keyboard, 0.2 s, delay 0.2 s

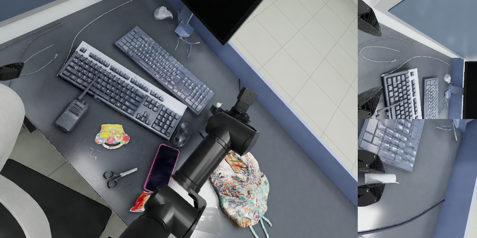R 461 792 386, 21 77 60, 94 0 -33, 17. L -241 675 405, 45 58 68, 84 0 -55, 92. Camera 848, 32 88 36, 94 -35 0

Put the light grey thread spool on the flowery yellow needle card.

R> r1 w1 x17
